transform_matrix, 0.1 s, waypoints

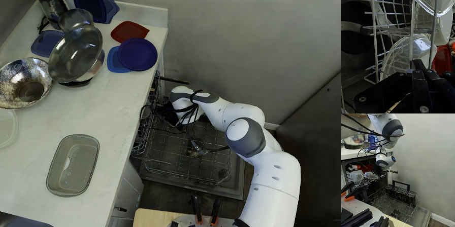R 628 351 -254, 6 81 -59, 5 59 81, 0. Camera 88 197 825, 45 5 -89, 11 -99 0
matrix: -0.997 0.046 0.055 0.628 0.072 0.585 0.808 0.351 0.005 0.810 -0.587 -0.254; gripper: 0.000

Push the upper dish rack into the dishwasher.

matrix: -0.995 0.059 0.075 0.638 0.096 0.587 0.804 0.370 0.003 0.808 -0.590 -0.261
